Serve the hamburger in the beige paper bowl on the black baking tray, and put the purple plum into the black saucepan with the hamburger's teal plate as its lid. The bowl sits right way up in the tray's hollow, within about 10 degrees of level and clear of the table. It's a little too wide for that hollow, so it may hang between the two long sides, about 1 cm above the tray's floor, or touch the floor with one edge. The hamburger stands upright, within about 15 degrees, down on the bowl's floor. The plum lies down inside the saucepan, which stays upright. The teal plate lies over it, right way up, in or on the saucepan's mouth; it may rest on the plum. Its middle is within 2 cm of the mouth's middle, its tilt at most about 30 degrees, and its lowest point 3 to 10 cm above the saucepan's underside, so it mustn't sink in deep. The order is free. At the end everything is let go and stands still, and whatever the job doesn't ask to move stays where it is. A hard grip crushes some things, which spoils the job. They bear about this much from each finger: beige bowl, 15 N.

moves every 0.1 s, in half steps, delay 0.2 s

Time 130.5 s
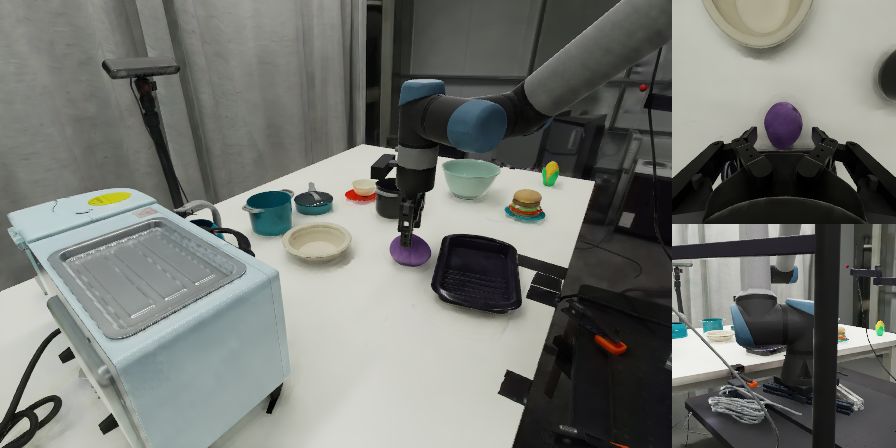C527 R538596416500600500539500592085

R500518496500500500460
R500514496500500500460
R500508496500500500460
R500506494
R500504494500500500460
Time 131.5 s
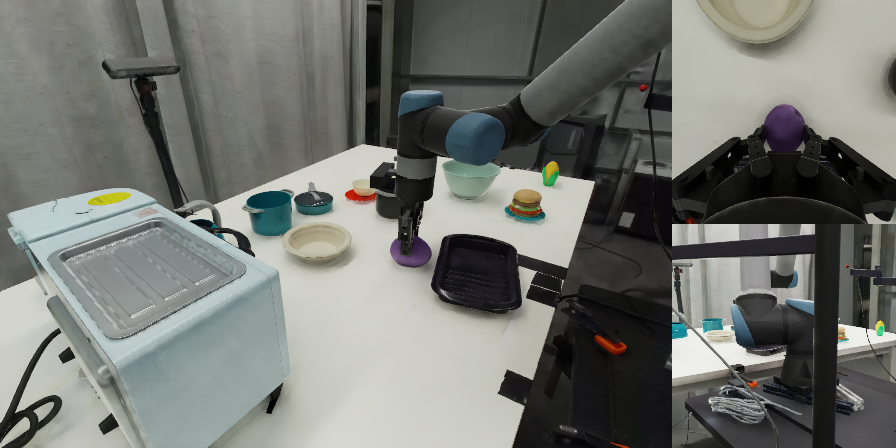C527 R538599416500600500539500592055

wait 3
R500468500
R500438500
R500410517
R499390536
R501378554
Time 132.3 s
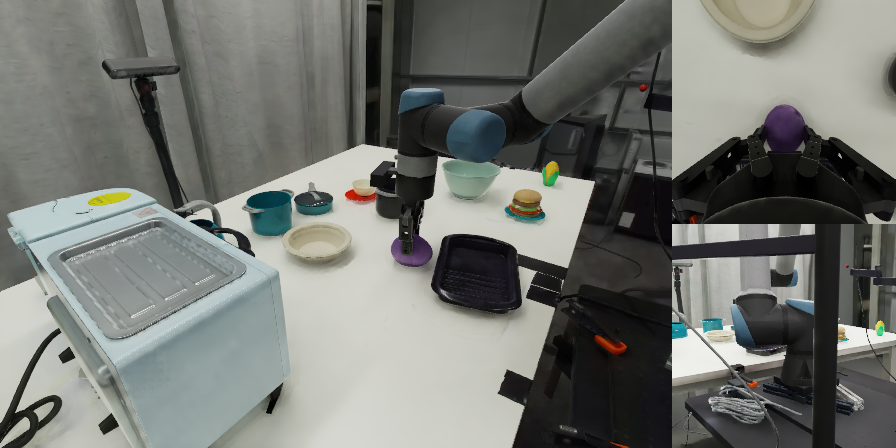C527 R538597415500600500539500592055

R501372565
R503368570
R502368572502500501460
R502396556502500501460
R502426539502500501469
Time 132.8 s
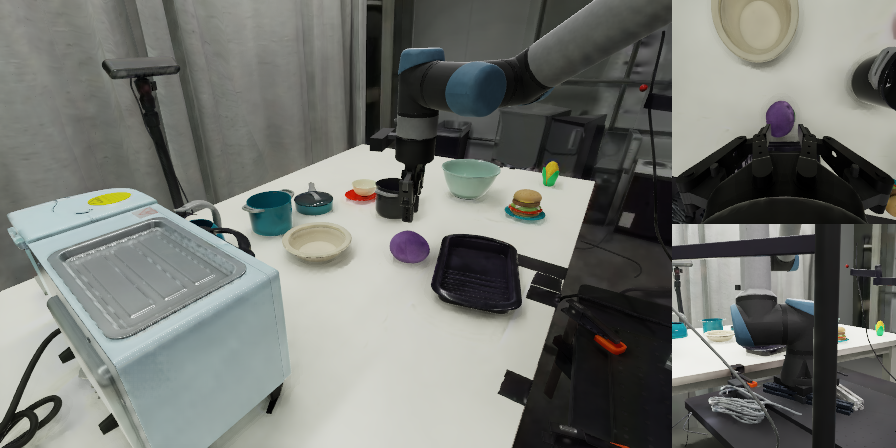C527 R538581422500600499539501592037

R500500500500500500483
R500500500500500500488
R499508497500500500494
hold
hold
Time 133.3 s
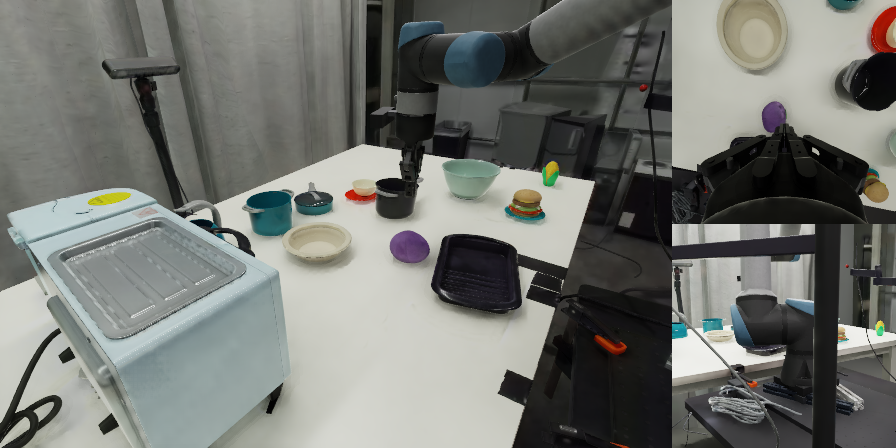C527 R538573426500600499539501592002

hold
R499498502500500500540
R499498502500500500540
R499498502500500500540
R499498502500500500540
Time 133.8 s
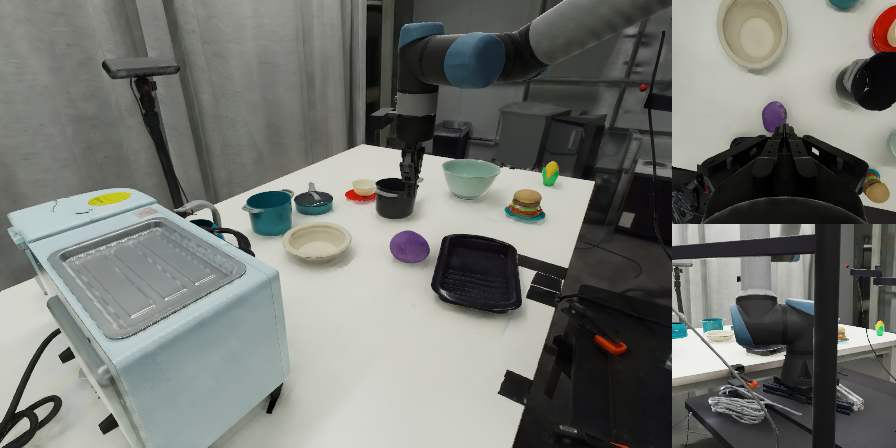C527 R538573426500600499539501592001

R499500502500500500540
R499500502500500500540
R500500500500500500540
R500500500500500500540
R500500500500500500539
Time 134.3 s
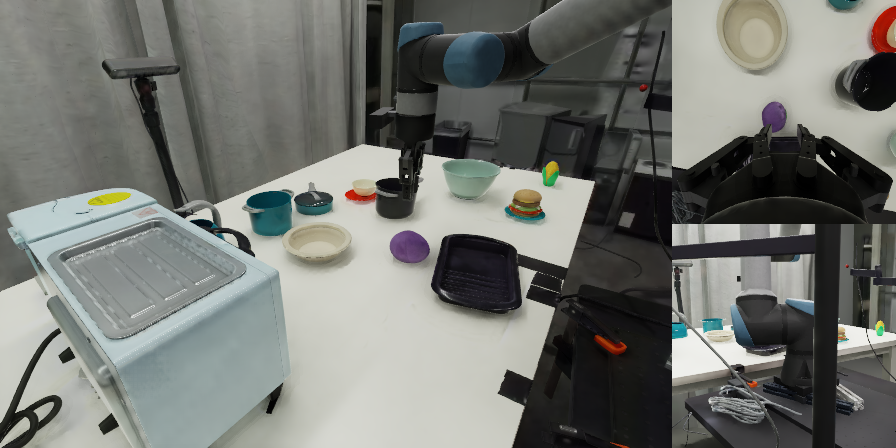C527 R538573426500600499539501592043

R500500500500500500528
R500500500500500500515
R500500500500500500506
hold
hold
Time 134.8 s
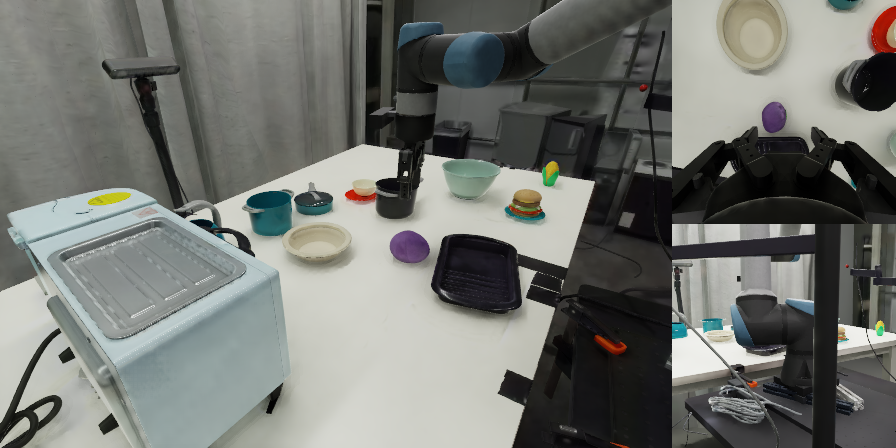C527 R538573426500600499539501592084

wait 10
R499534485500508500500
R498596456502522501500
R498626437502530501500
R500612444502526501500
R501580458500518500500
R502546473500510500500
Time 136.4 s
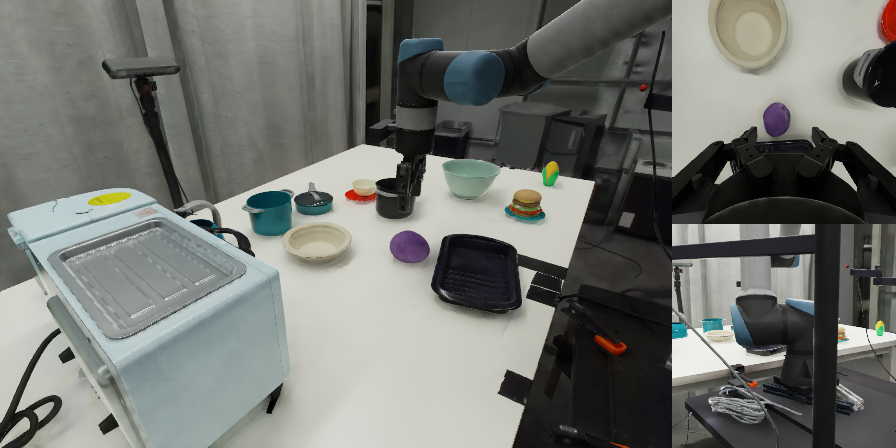C527 R538581423500600500545500589085

R501524485
R501512492
R500506494
R501504496
hold
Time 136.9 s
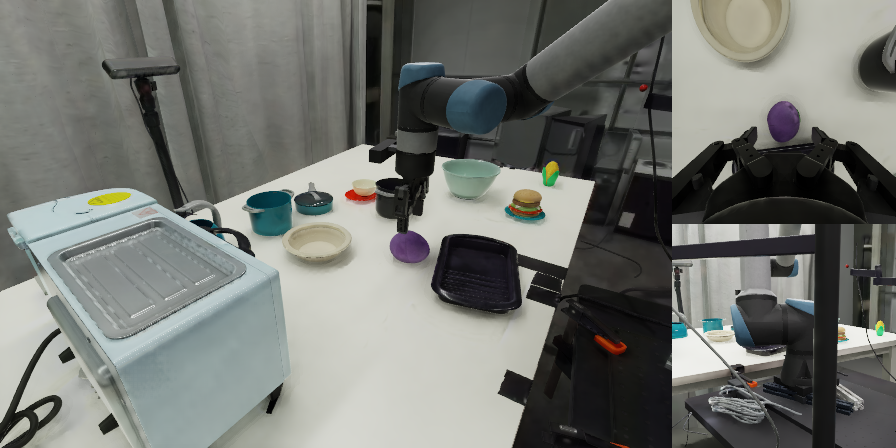C527 R538588419500600500550500587085

hold
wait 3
R499510502
R500522500
R500534500
R500542500
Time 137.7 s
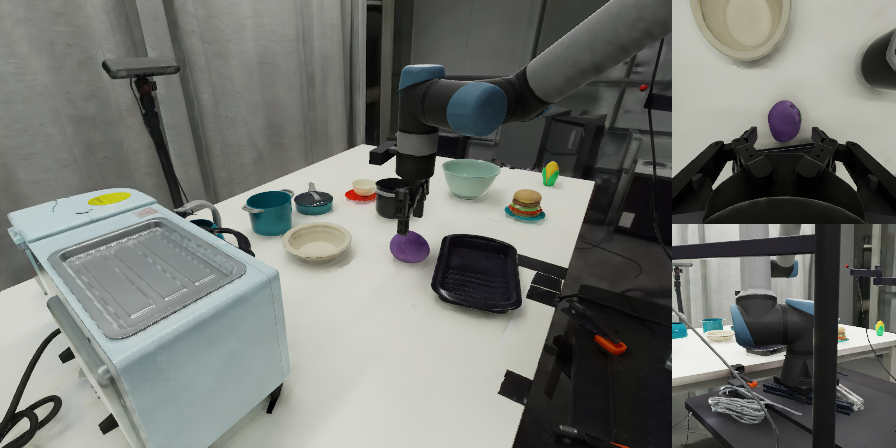C527 R538589418500600500550500586085

R500548500
R501550498
R501550498
R501538498
R501530498
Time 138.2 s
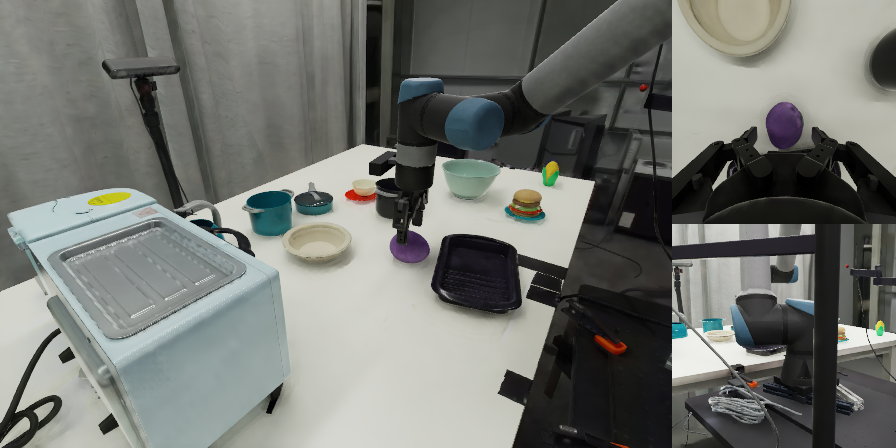C527 R538595418500600500550500587085

R500524500
R500516500500500500460
R500510500500500500460
R500506500500500500460
hold
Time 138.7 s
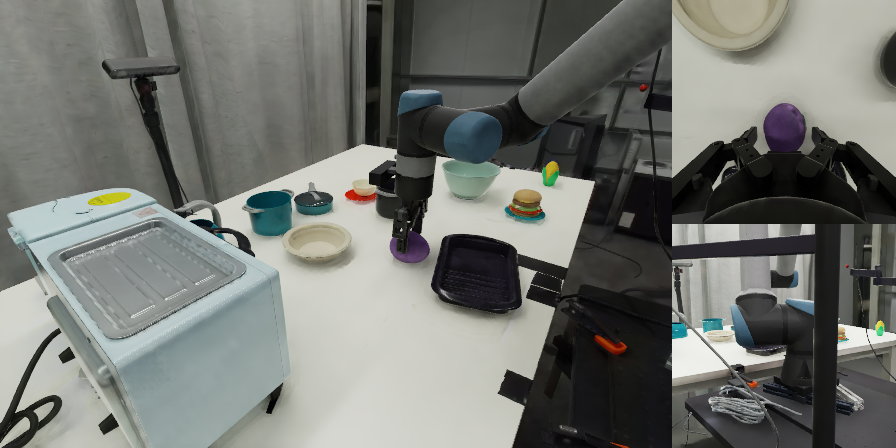C527 R538600418500600500550500587085

R500502500500500500460
R500502500500500500460
R500500500500500500460
R500500500500500500460
R500500500500500500460
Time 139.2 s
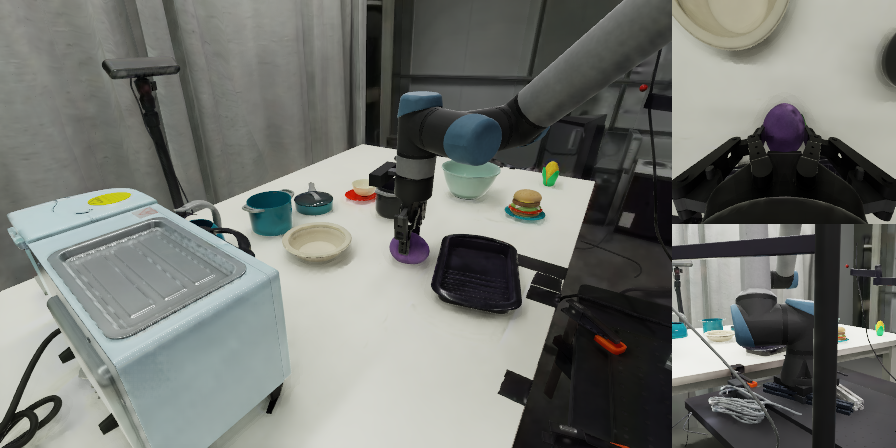C527 R538600418500600500550500587055

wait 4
R500470500
R500440500
R500410517
R500388534
R500376551
R502370561
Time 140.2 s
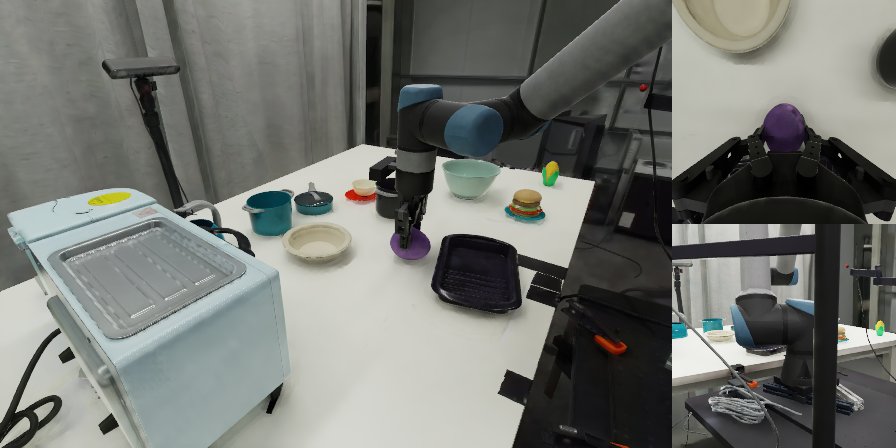C527 R538596418500600499550501587055

R502366567
R503364570
R503394555
R502424539
R501452524
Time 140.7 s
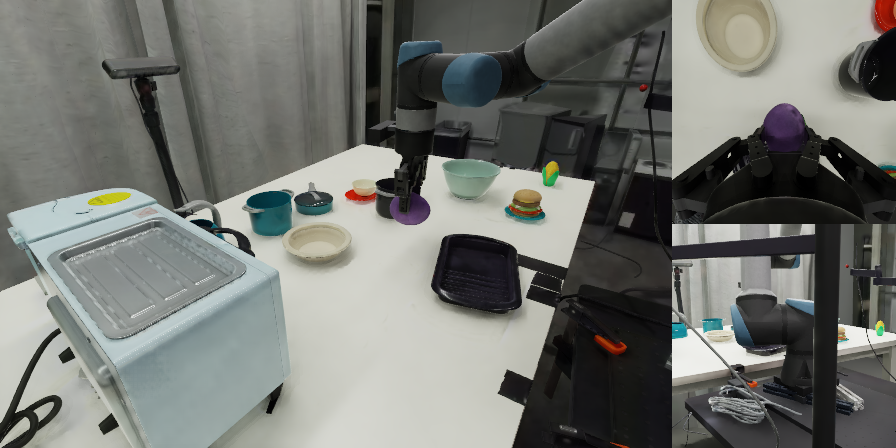C527 R538578426500600499550501587055

R501470513
R502482507
R499492502
hold
R499506497
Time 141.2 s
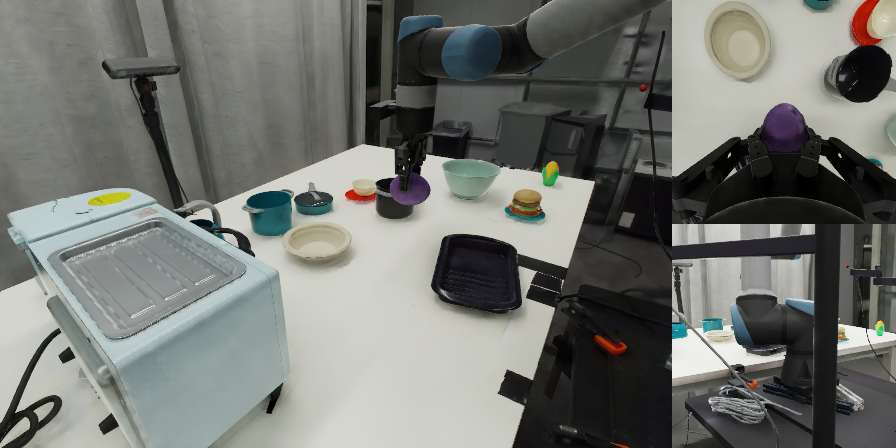C527 R539570431500600500550500587055

R499508497
R500508496
R500508496
R500506496
R499504497
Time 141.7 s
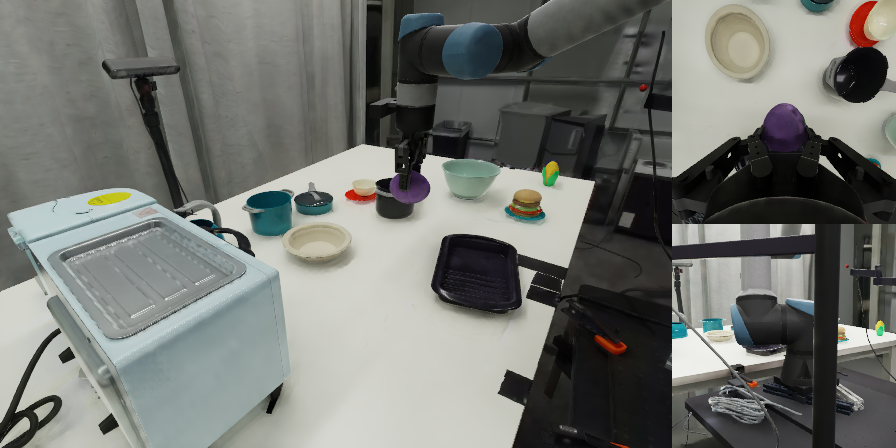C527 R539570431500600500550500586055

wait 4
R498500521
R494498577500502500490
R489498650500504500490
R491502719
R498510763500508500490
